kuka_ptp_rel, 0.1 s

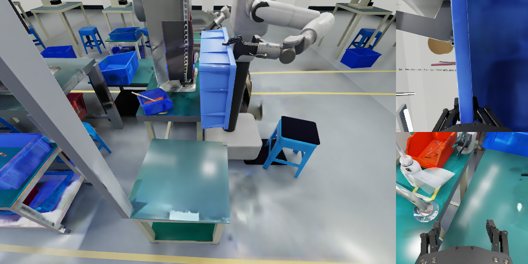R joints -53 23 56 -118 22 23 59, 263 -430 156, 75 32 -58, 40 -92 1, 72. L joints 82 7 -74 -124 27 -63 12, 176 430 356, 96 -28 -1, -2 -2 -100, 18. Camera 276 1208 622, 1 -70 -71, -100 -2 0

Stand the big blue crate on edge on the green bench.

L: PTP_REL {A1 -0.34, A2 -0.01, A3 0.16, A4 0.14, A5 0.27, A6 -0.07, A7 0.04}
L: GRIP(0.0)
